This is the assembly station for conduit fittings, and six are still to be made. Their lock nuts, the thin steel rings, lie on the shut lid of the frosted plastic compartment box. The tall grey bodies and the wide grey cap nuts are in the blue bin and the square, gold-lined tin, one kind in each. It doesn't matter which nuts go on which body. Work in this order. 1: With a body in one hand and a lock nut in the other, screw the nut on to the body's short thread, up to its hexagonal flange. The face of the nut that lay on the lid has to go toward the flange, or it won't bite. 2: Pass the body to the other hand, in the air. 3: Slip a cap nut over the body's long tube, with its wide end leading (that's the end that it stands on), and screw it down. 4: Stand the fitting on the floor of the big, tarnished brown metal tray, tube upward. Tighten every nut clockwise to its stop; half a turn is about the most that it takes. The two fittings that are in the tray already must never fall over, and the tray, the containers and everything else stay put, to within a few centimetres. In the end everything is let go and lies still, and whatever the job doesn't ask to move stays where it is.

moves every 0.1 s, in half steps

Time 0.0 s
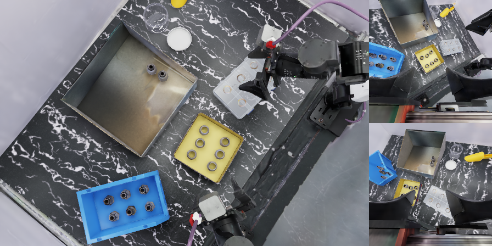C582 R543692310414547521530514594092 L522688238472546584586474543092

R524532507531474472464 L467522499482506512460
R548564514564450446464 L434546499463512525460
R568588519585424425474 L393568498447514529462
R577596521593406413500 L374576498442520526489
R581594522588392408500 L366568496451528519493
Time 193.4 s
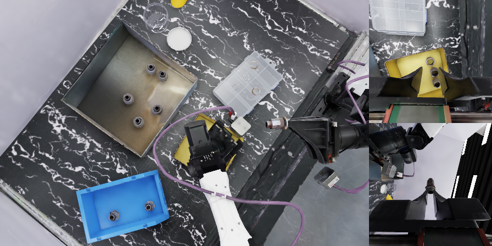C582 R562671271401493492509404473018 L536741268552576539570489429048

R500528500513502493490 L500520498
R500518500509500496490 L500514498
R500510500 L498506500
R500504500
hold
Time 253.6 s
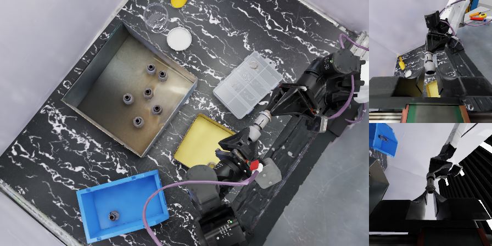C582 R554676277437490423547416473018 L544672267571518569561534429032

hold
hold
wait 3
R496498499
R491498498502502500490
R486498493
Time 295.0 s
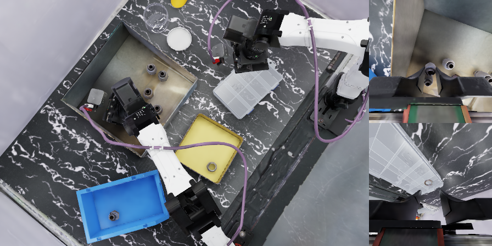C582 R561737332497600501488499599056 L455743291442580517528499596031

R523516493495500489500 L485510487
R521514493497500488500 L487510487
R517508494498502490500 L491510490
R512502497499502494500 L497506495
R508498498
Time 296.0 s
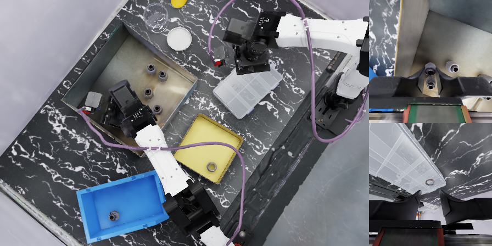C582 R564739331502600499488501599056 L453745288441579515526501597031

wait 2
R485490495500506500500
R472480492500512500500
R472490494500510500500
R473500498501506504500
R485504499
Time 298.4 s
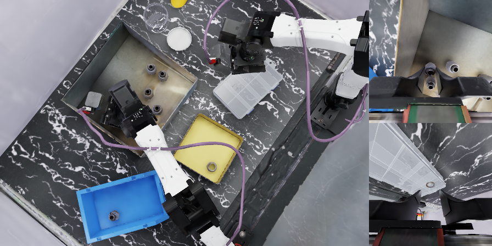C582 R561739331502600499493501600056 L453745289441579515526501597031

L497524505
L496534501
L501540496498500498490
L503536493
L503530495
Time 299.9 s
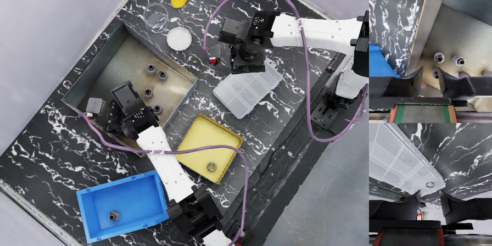C582 R561739331502600499493501600056 L457739282443582505519507598043

L471380318498414509500
L459404296496406511500
L462420289493404514500
R494502499500504500500 L475436290491406516500
R489506498500510502500 L487450292490408519500
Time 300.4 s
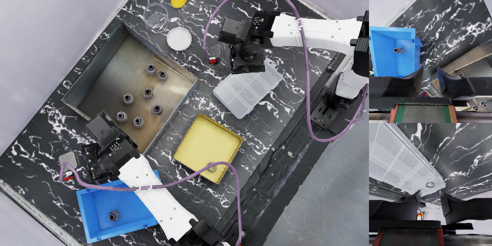C582 R560739331502600499494501600056 L447721248443577472463506593043

R487510499500510502500 L496478296486410520500
R492512500500506502500 L499496299485412522500
R492516500 L506530318482420519500
R494520499 L509554334479428515500
R498524498 L511560389484454510500
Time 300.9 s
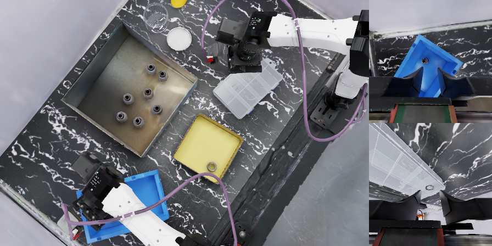C582 R558741331501600500496500600056 L445727215458569441423508564043

R502526498 L512560436489476505500
R509526494 L513548468492492500500
R517528492499500494500 L514538478493496497500
R517524492499500494500 L512522483493498497500
R515518493 L512514483493498497500
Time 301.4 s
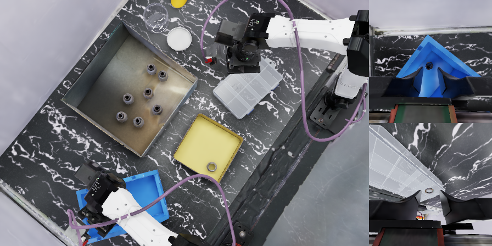C582 R558743332500600500496500600056 L446734211461568438420508559043

R513516493 L512510483493498497500
R515514493 L512508483491498496500
R515514493 L512506481491498496500
R515514493 L514504480491498496500
R513510493 L514506482493498495500
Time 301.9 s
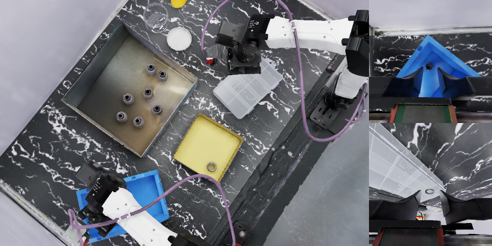C582 R559744331501600500497500600056 L446734211461567437420508559043

R505506495 L511504485493498495500
R503504497 L508500490
R503504497 L505496493
R503504497 L503498495
R503504497
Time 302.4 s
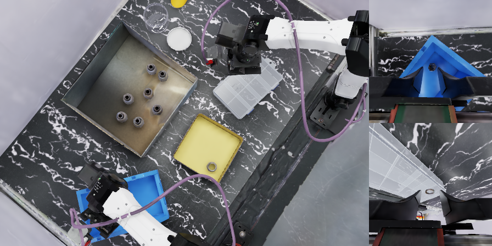C582 R559744331501600500496500600056 L447735209463566435419512558043

R503504497
R503504497
R503504497
R503504497
R507496496497500497500
R513488495
R513480495
R511472495
R507466496
R504460499500500500500
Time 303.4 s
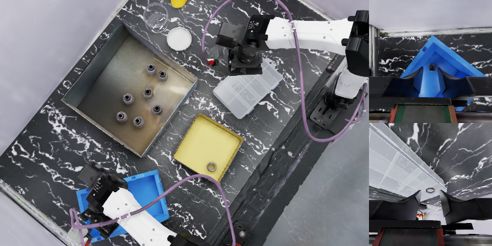C582 R561744331504600499496501600056 L448735208463566435419512558043

R496460501
R490462502501500506500
R487464505502500508500
R487466505502500508500
R487466505502500508500
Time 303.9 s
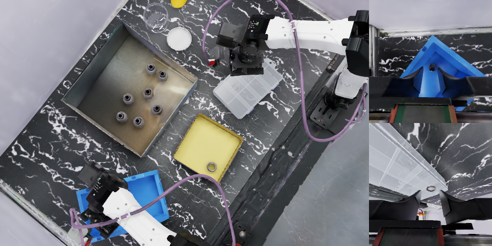C582 R561743330505600499497501600056 L448735208463566435419512558043

R487466505502500508500
R487470505502500508500
R494478501501500506500
R500488500
hold
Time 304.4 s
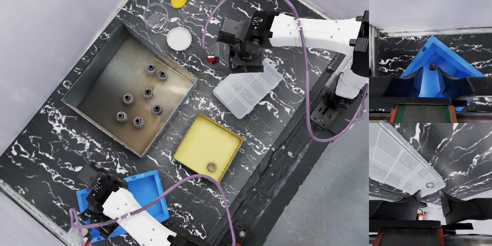C582 R560739331502600500496500600056 L447735208463566435419512558043

hold
R498504500
R498504498
R498504498
R498504500
R498504500
R498504500
R498504498
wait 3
R498510502500506502500 L495506507503502503500
R497516503500512502500 L492512512505506505500
R497524503500510502500 L492518512505506505500
R500530500500506500500 L499524506505504503500
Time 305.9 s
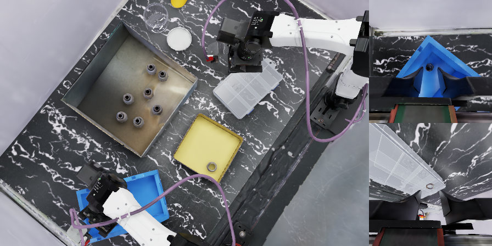C582 R558739331499600501499499600056 L445736210460566436419508559043

R506534499 L505536503
R510538498 L507544503
R513536495499504494500 L508548500
R515534494498504492500 L512554497499504494500
R515528494498504492500 L515550494496504493500
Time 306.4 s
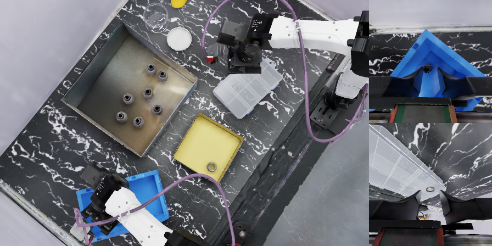C582 R559742331499600501499499600056 L445741210459566437419506559043

R514524497498502492500 L517542494496504491500
R512520497498502492500 L516530496496502493500
R514520497498502492500 L518530496498502492500
R514520497498502492500 L518530496498502492500
R512518497499502494500 L518530498498502492500
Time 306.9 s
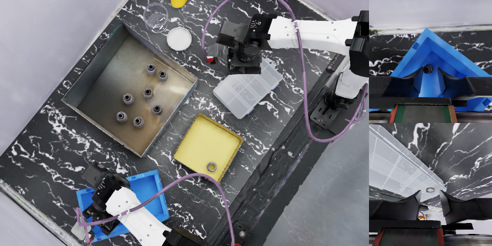C582 R559743331500600500500500600056 L446742209459565436420508559043

R512516497499502494500 L516528498500502492500
R508512498 L516528500500502492500
R504504499 L515528503503500493500
R502504500 L512526506505500495500
R502504500 L512524506505500495500
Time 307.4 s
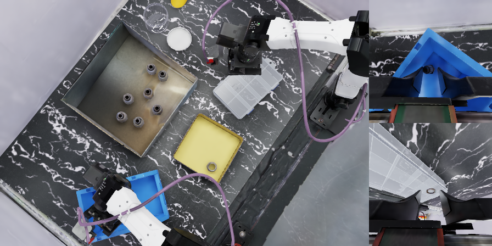C582 R560744330501600500500500600056 L446743208460564435421511560043

R504504499 L510524508505500495500
R504504499 L507522511507500496500
R504504499 L507522511507500496500
R504504499 L507522511507500496500
R502504500 L512506508505500493500
R504504499 L515490505504500491500
R504504499 L515476505504500491500
R504504499 L514462507505500493500
R504504499 L502444510504500499500
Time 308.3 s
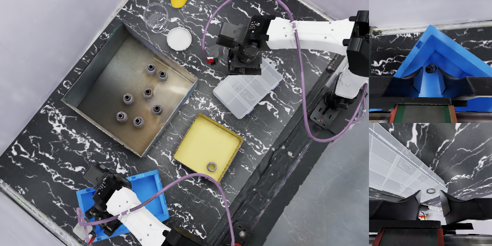C582 R560744330501600500501500600056 L448743208462566435421513560043

R502504500 L496432509505500503500
R504504499 L497440507
R504504499 L503452503
R504504499 L506462501
R504504499 L506464501
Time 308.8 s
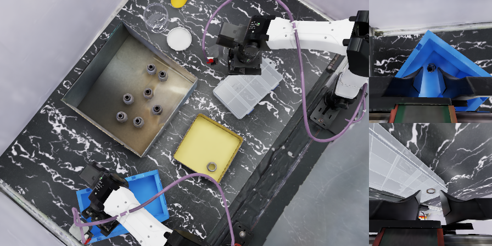C582 R560744330501600500501500600056 L447740209462567436421513560043

R504504499 L502462502
R504504499 L502462502
R504504499 L500464502503500505500
R504504499 L500470502503500505500
R504504499 L500482502
